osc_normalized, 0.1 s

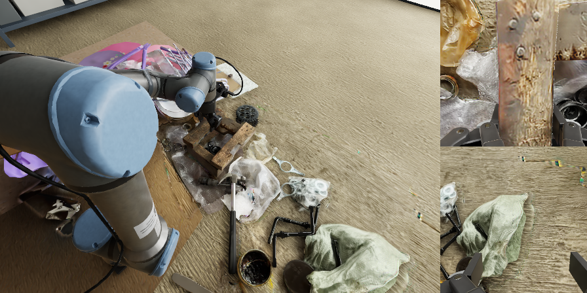R 373 -360 424, 47 0 -88, 0 -100 0, 88. L 500 428 101, -1 0 -100, 15 -99 0, 49. Camera 135 -7 779, 40 39 -83, 71 -71 1

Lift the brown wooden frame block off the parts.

[0.000, 0.000, 0.000, 0.000, 0.000, 0.000, -1.00, 0.001, 0.000, 0.069, 0.000, 0.000, 0.000, 0.78]
